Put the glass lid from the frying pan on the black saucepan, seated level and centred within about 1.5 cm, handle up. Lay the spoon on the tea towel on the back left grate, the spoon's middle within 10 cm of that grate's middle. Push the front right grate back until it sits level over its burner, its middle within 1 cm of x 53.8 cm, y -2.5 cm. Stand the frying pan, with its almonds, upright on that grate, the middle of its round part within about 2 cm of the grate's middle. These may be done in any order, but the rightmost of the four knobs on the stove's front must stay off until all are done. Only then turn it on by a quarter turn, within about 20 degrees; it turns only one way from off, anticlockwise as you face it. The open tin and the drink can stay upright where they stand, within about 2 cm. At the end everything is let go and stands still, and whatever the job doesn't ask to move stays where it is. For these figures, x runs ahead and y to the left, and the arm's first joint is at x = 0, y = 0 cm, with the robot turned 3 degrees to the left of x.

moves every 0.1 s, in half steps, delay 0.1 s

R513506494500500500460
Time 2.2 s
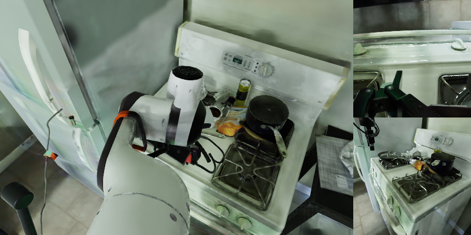C550 R498668349494600498419497559088e483580233

R524510489500498498460
R560526472503498496460
R594542458505494495460
R629556439507492493460
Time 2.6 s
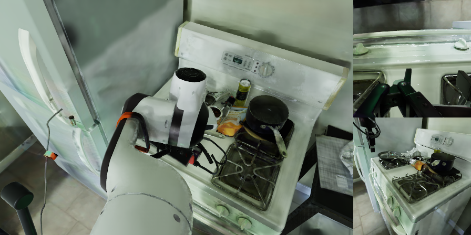C550 R502669348495600498419497559061e484580233

R647564425507492491460
R652568418508492489460
R650570417510490489464
R642576422510490489474
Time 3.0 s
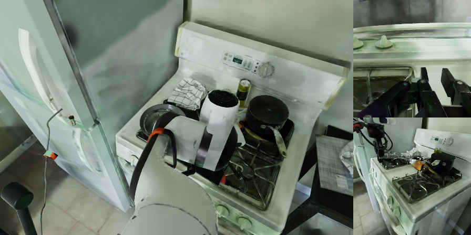C550 R523679339498600500418498557022e484580231

R635582425508490489483
R611584438505492491493
R591584452503494494500
R561568470503494496500
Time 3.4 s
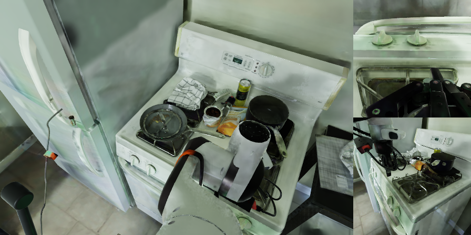C550 R543691329502600504416499555000e485580232

R543552480
R526530489
R515514492
R511506491
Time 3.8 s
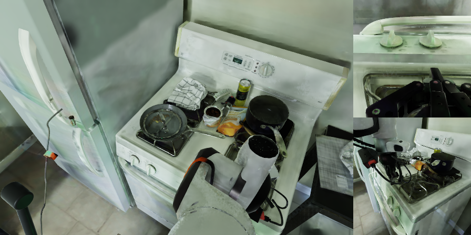C550 R548699327502600505416499554000e488579236

R511502491
R509502491
R509502491
R507502491
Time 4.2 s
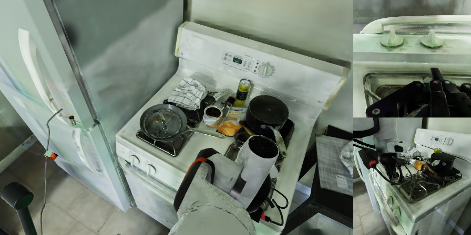C550 R549699327502600505415499553000e488579236

R505500493
R503498496
hold
hold
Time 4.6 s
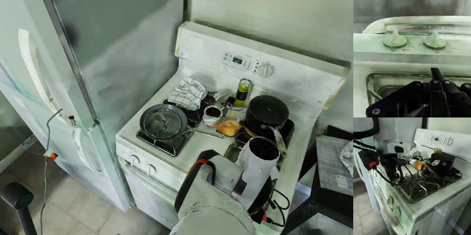C550 R550700326503600505415500552000e488579236

hold
hold
hold
hold
hold
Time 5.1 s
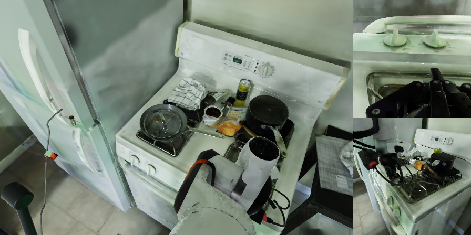C550 R550699326503600505415500552000e488579236

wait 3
R502516502
R503530506
R510544515
R517552524
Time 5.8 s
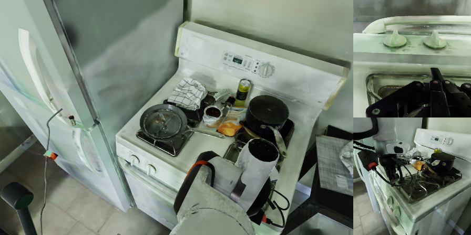C550 R550700326503600505415500552000e488579237

R522544533
R525532540
R528518546
R532510551
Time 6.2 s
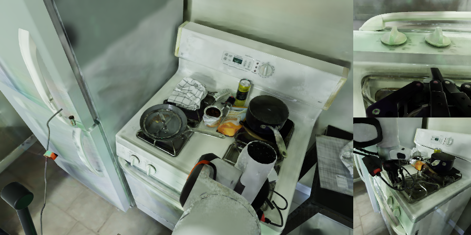C550 R552706329504600506415500552000e492578242

R530508548
R526508546
R519508537
R512508528
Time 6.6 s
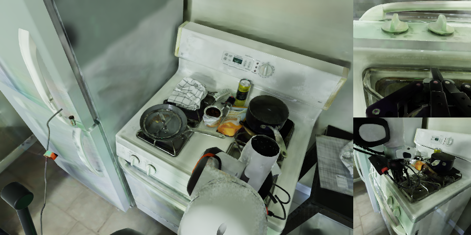C550 R555706333504600505415500552000e495578247

R507508521
R504508517
R502508516
R500506514
